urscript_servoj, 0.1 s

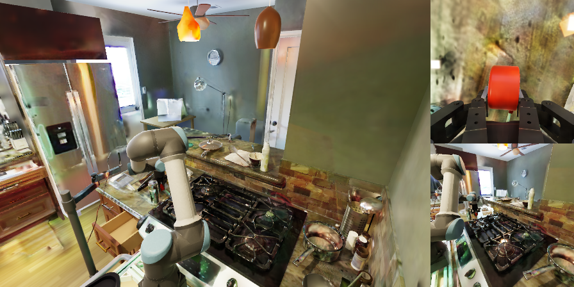R joints -299 -124 -96 -50 90 -31, 425 492 236, 0 0 -100, 100 4 0, 28. Camera -321 -493 1070, 75 53 -39, 57 -82 0
servoj([-5.2159, -2.1671, -1.6839, -0.8641, 1.5669, -0.5420])
rq_move(170)

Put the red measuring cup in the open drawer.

rq_move(255)
